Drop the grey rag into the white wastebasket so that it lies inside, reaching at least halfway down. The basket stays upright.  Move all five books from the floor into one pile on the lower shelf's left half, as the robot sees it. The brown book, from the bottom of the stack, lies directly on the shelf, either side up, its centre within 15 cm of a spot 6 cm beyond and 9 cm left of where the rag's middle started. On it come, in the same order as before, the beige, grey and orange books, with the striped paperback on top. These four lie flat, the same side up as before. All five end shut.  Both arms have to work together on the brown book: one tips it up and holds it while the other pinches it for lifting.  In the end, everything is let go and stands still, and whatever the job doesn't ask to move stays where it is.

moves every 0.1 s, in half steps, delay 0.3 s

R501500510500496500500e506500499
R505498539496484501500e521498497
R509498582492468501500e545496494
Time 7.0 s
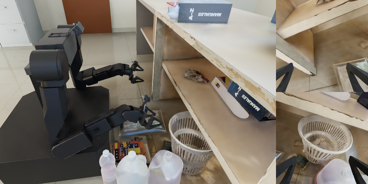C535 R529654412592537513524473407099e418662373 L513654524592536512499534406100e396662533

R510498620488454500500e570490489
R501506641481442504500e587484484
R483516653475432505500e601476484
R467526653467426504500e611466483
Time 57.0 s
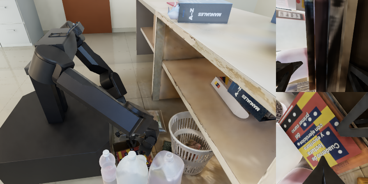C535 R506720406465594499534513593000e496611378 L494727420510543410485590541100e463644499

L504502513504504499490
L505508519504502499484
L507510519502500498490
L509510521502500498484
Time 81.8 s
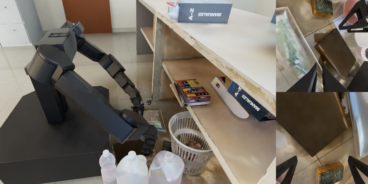C535 R519726429496593537527465590096e491620376 L508712473527577443465452419009e453634551

L481542473504482517492
L476546470502484518500
L481542475502488514500
L492536487503490510500
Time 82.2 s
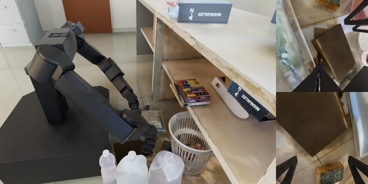C535 R519726429496593537527465590096e491620376 L503718466524582447479451415000e453639545

L495532491503490510500
L493528493501492508500
L491524493501494506500
L493522495501494506500
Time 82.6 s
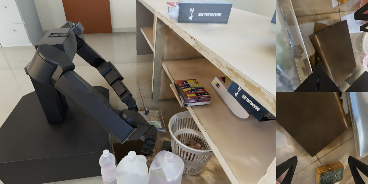C535 R519726429496593537527465590096e491620376 L501725462521584450490451413000e453643539

L493520493501494506500
L493520491499494506500
L491520491499494508500
L492516497501496506500
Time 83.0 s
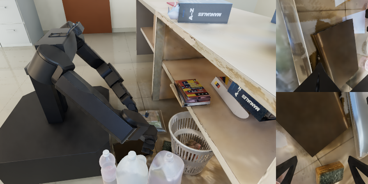C535 R519726429496593537527465590096e491620376 L500729461519586452494452412000e453645535

L496508497
L494504497
L496504497
L496504497
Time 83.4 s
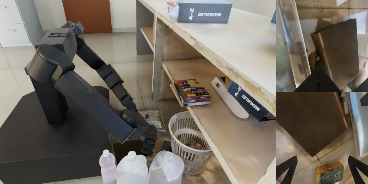C535 R519726429496593537527465590096e491620376 L500731460518586453497452412000e453646533

L496504497
L494504497
L496502497
hold
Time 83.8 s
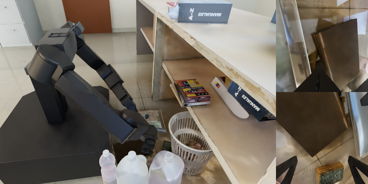C535 R519726429496593537527465590096e491620376 L500731460518586453498453412000e453646533

hold
hold
hold
R500520500 L503514494
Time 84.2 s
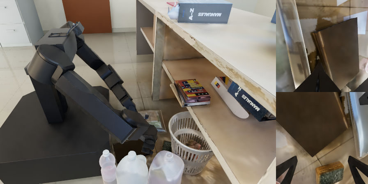C535 R519726429496593537527465590096e491620376 L499732460518586453498452412000e453646532

R500538502 L504530488
R498544498 L501534490
R499536504 L496530497
R508524503 L499526508
R508522503 L499524508
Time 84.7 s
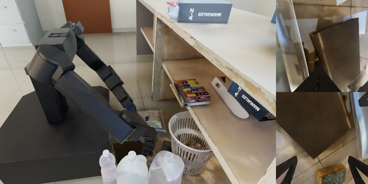C535 R518730429496593538527465590096e491622377 L500734458517586452498452413000e453647530

R504518503 L498518502
R501514504 L496514499
R501510504 L498512500
R503510506 L498512502
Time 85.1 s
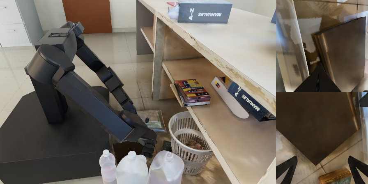C535 R518735429496593537527465590096e490625381 L500738458517586453499452412000e453648526

R501508506 L498508502
R501504506 L496506501
R501502510 L499504496
R500502512 L499504492
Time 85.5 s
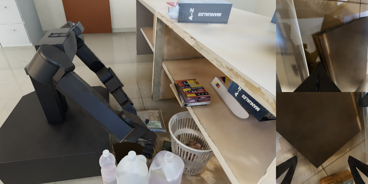C535 R518737429496593537527465590096e489627383 L500740458517586453499452412000e454648525

R498502516 L499502490
R498502518 L501500490
R495502520 L503500490
R495500524 L504500486
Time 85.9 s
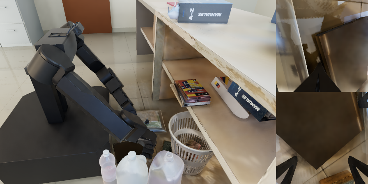C535 R518737429496593537527465590096e489627383 L500741457517587453499452412000e454649524

R495500522 L506498489
R495498524 L506496487
R494498525 L508496485
R492496527 L508494483
